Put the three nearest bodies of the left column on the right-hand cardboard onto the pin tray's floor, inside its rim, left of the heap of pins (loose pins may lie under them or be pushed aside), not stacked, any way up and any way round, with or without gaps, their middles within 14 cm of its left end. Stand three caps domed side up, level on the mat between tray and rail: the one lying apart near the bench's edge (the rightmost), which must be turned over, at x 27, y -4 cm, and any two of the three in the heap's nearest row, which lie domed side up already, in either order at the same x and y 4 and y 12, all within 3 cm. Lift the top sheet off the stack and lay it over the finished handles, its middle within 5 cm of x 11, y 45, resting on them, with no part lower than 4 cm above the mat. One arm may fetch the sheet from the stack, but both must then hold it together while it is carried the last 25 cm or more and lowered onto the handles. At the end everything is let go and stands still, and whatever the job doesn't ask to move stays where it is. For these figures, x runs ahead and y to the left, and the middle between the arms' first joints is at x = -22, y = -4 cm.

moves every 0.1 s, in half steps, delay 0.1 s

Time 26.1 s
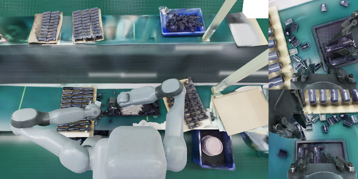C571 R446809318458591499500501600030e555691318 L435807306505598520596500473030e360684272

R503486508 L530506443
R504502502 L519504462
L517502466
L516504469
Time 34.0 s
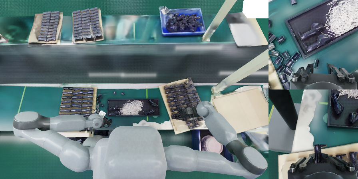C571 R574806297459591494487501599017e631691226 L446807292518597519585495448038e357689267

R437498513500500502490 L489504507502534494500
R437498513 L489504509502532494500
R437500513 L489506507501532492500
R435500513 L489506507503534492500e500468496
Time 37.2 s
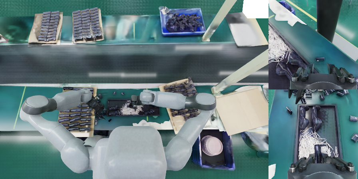C571 R483807321458591499497500600017e598703299 L439811297543580458430500428038e370680287

R439500515500500500490 Le491508491
R439498515
R437498513e437482539
R437500513e431474540
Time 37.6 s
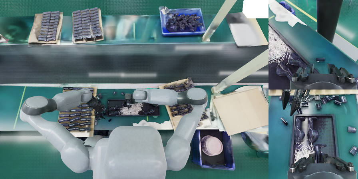C571 R470807324457590498499501600017e585702307 L439811297543580458430500429038e369681286

R441500517504500498490
R439500517
R435498509e430480528
R439502511e428470528
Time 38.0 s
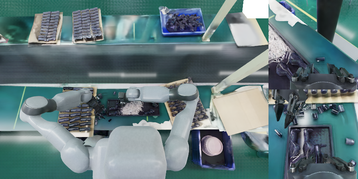C571 R458807327457591499500501600017e573700313 L439811297543580458430500428038e369681286

R445504516502500498490
R453518514 Le491508491
R458530507e441492515 Le491510491
R470544502e443490513
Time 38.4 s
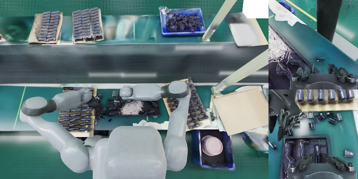C571 R449810329457590499500501600017e562698317 L439811297543580458430500428038e369682286

R482550505
R490544503
R494538496
R498522496500500500515e484498501
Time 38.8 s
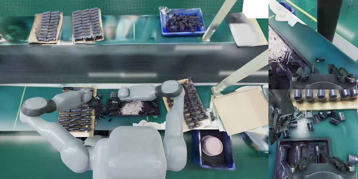C571 R447817330458591500500500600017e555699318 L439811297543580458430500428038e368683285

R500508498500500500515e488490503
R502502500500498500512
hold
hold
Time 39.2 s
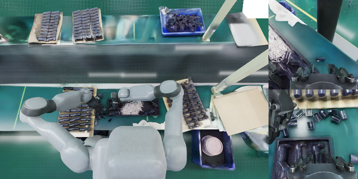C571 R446819330458591500500500600030e554698318 L439811298543580458430500428038e368683285

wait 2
R500480500
R500464500
R496458500
R496474500e494468502
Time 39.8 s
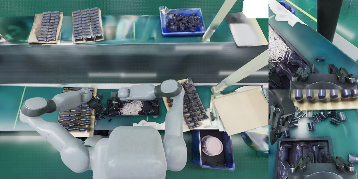C571 R447815330458591500499500600030e554695318 L439811297543580458430500428038e368683285

R498480498e490466503
R502480500
R500480500 Le493508493
R498484498 Le493508491
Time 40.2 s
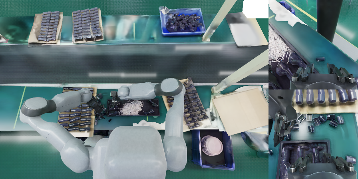C571 R447811330458591500499500600030e554690319 L439811297543580458430500429038e368683285

R498486498
R498486498e490474501
R500486500e490472501
R500488502
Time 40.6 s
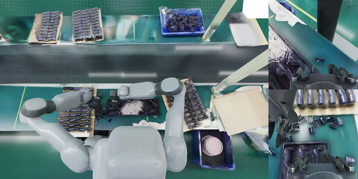C571 R446809330458591499500501600030e554688318 L439811297543580458430500428038e367684284

R498490498
R498494496
R498496496
R498498498
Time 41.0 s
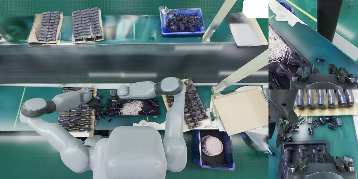C571 R446807330458591500499500600030e553685318 L439811297543580458430500428038e368684285

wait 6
L511512489
L520526478
L528530470
L528530472
L518528480
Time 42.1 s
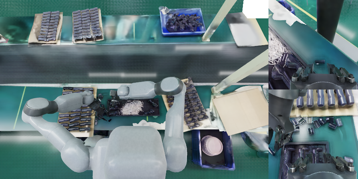C571 R446807330458591500499500600030e553685318 L443817293543580458430500428038e369687286

L511528489
L506520498
L502510502e500514500
L500504504500500500462e496510496
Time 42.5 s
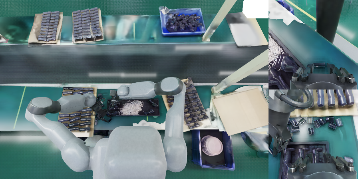C571 R446807330458591500499500600030e553685318 L444821292543580458430500429038e370690288

L500502502500500500462
L500500500500500500474
L500500500500500500474
L502500500500500500474
L502486500
L500472500
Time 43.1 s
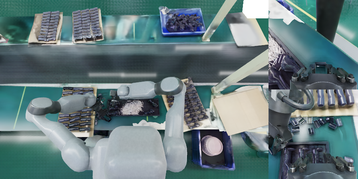C571 R446807330458591500499500600030e553685318 L444820292543580458430500429027e369689286

L502436502
L502410500
L504438500e475480462
L504478498e486502479
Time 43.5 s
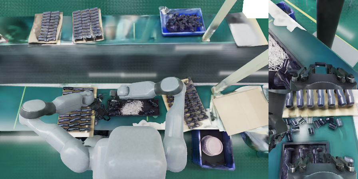C571 R446807330458591500499500600030e553685318 L444807293543580458430500429027e366685282

L504498494
hold
hold
hold
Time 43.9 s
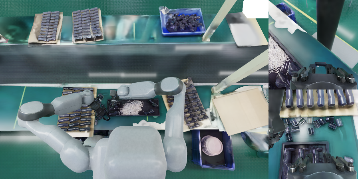C571 R446807330458591500499500600030e554685318 L444807292543580458430500429027e364685280

hold
R504500504502502500500e504500500
R514498521504504500500e514500499
R530498546508506501500e528500496
R546496573512510503500e546500492
R568496595514512503500e559502489
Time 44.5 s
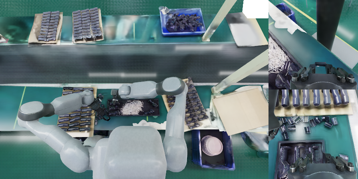C571 R450807337457590505503496600030e559686317 L444807292543580458430500429027e364685280

R587494609518516503500e573502484
R611492625522520502500e586502477
R633490630524520502500e598504468
R657488634526522502500e607504459
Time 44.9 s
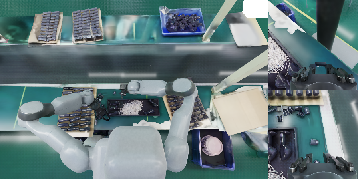C571 R469804360456587523513481597030e573686313 L444807292543580458430500429027e364685280

R681484634528524500500e612504449
R705482626528526498500e617506436
R726478614530528498500e620508422
R749476598532530495500e619508408
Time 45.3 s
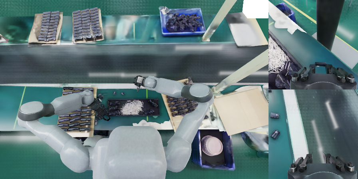C571 R500801382460581544525464590030e592687304 L444807292543580458430500429027e364685280

R767478575531530491500e616510394
R777476548529528490500e611510381
R786476519527528488500e602512367
R794478490527528486500e592512354
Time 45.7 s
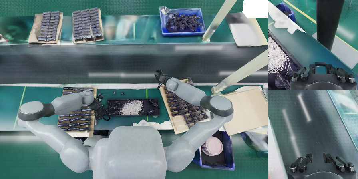C571 R549795395474570566536443574030e613689283 L444807292543580458430500429027e364685280

R794478460527528484500e580514343
R789482426523528482500e565514332
R776486395519528482500e548514326
R762490366516528481500e532514321
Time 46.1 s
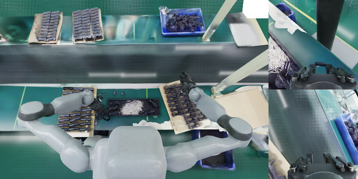C571 R609789385495557582538425554030e628692249 L444807292543580458430500429027e364685280

R742494342514526481500e514514320
R720502318511524481500e495512320
R693508304507524481500e478514323
R666506296505524482500e462514329
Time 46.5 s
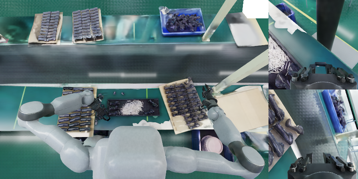C571 R650788353514549586533416542030e628694216 L444807292543580458430500429027e364685280

R637512286503522482500e447512338
R609518280501520484500e435512347
R583522281499518488500e424510358
R561524286497516490500e415510368
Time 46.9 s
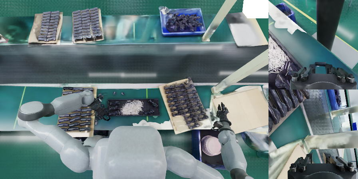C571 R671791313529545584527412538030e617697187 L444807292543580458430500429027e364685280

R541526292495516490500e408508383
R524528303493516493500e405506395
R503528317494516495500e404506409
R491526334496514494500e407504423
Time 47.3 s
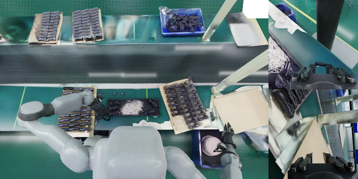C571 R676795280538546580525411539030e603698168 L444807292543580458430500429027e364685280

R480526351494510496500e412504435
R475526368494510498500e417504447
R477522386496510498500e426502456
R474520406496508500500e437502467
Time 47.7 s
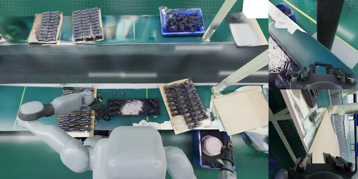C571 R671800251544548576525412541030e586699156 L444807292543580458430500429027e364685280

R476516426496506500500e448502474
R482512447e461502483
R487506469e477500490
R495504486e490500495
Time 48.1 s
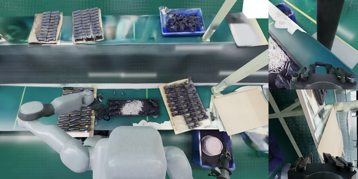C571 R667802241546550574526413542030e578699152 L444807292543580458430500429027e364685280

R498502494
R498502496
R498502496
hold
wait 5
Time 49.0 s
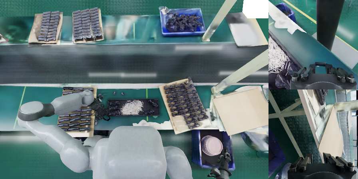C571 R667802240546550574526413542030e577702152 L444807292543580458430500429027e365685281

R515512513510500495510 L512502519514508503490
R528524528519500488510 L525502538529516506490
R533534535525500486507 L542496545534520503490
R531534540527498486500 L542496543534522503490
R535534537525500486500 L539498541532522503490
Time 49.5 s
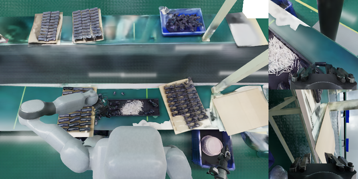C571 R672807245549533581517405528039e579716156 L449808300535590472421512439027e367684283

R537534539525500486500 L540498543532520503490e514504519
R535532539525498486500 L538498543534520503490e513508517
R537534539525498486500 L541500541532520503490
R537534539525500486500 L541500539532520503490
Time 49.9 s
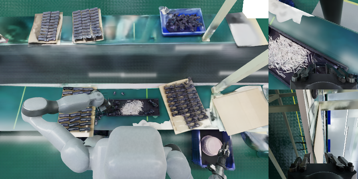C571 R679812251550512586506401510039e583735168 L456808310529595491413522456027e371683288

R537534541525500486500 L539500539533522505490
R526522528513500493500 L537500537533522505490
R515510515 L539500539532520503490e524514526
R506498504 L537502537532520503490e522518524
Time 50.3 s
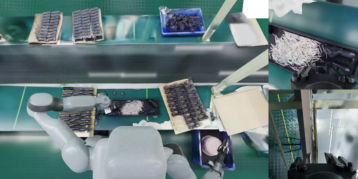C571 R683817257550500587501400500039e588748182 L463808320525596511407527475027e376683294

Re512494503 L539502537531520506490
Re512492503 L539500537531520506490
L535502539533520505490
L533506535533520505490
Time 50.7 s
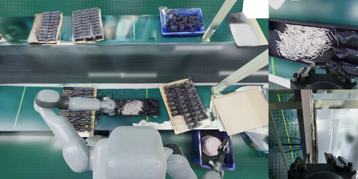C571 R683817257550500587501400500039e589747182 L471808330524592531404527496027e383686300

L533506535531520506490e534520527
L531506536531520506490e534524525
L531506542533520505490
L531506542533520507490
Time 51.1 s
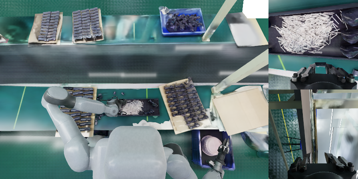C571 R683817257550500586501400500039e589747182 L478807338528583549404523516027e390689306

L529506542533518507490
L529510542531518506490e527540514
Re512494503 L527514540531518506490e517550507
Re512492503 L523524538529516506490
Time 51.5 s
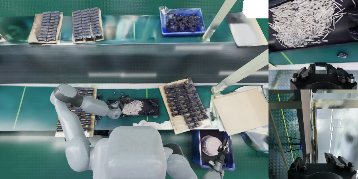C571 R684816256551500586500400499039e589747182 L485808347532570563407513534027e398695310

R496504502 L525530536527516506490
L519544533523514506490e516568499
L517550531523512506490e505580488
L506548522514504503490
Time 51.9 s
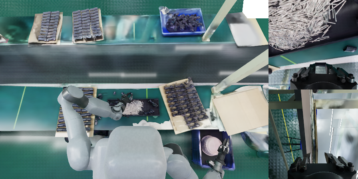C571 R683817257550500587500400500039e590746182 L490815353538559571411502546027e402706310

L505540514508502501490
L505522510e487538483
L500514504e474534478
L496506502498500500518
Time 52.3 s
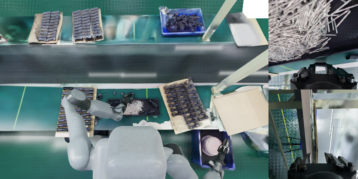C571 R683817257550500586501400500039e590746182 L491821355538557573411500547027e402715308

L502500502500500500518
L500500502500500500516
L500500502500500500505
hold
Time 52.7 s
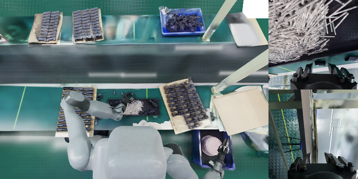C571 R683817257550500586501400500039e590746182 L491821355538557572412500547044e400716307

hold
hold
L498490494
L493480487
L490474481e466498483
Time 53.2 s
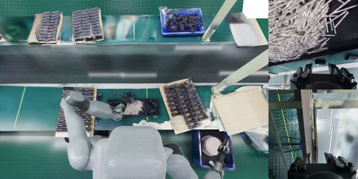C571 R683817257550500586501400500039e591746182 L491819354538557573411500547044e400716307

L488478477e462502479
Re510494503 L490470475
Re510494503 L494464476
L494464480
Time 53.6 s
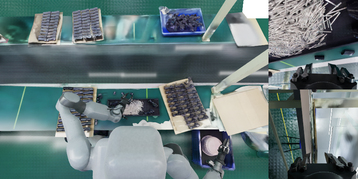C571 R683817257550500586501400500039e591745182 L488813350538557573411500546044e393714304

L495480486e477498486
L495486488e477502484
L495484488
L497482488
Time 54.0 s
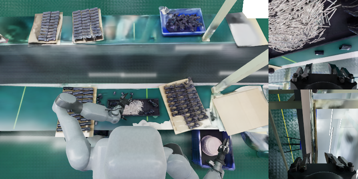C571 R683817257550500586501400500039e592745182 L487809348538557572411500547044e390712302

L497484492
L496488494
L496490494
L495492492
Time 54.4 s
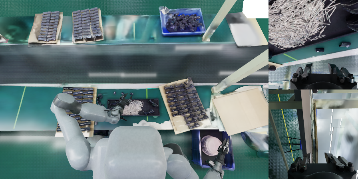C571 R683817257550500586501400500039e592745182 L487806347538557573411500547044e388711301

L497492492
L495492492
L496494496e489502493
L498500496
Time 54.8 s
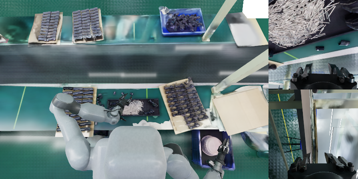C571 R683817257550500586501400500039e592745182 L486805346538557573412500547044e387710301

hold
hold
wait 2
R507500513
R514500525
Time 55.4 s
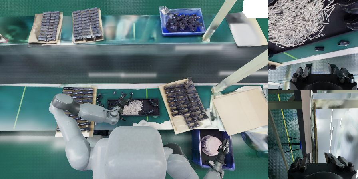C571 R684817257550500586501400500039e592745182 L486805346538557572412500547044e387711300

R517498531
R510498519
R507500513
R507502513
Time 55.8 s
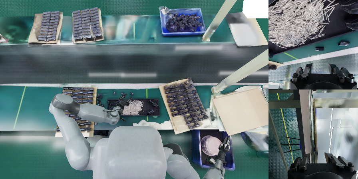C571 R686817261550500586500400500039e593746185 L486805346538557572412500547044e387711300

R507500515
R505500514
R505502512
R505502512
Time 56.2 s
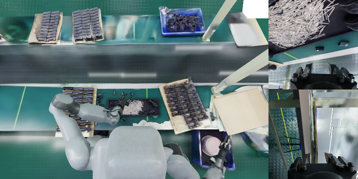C571 R687817263550500586500400500039e594746186 L486805346538557572412500547044e387711300

R505502514
R505502512
R503500508500500500461e511498509
R502500504500500500461e509496507
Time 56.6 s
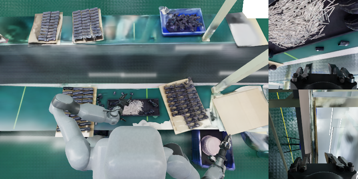C571 R689817264551500586500400500028e595747187 L486805346538557572412500547044e387711300

R498502504500498500472
R498502502500500500492
hold
hold
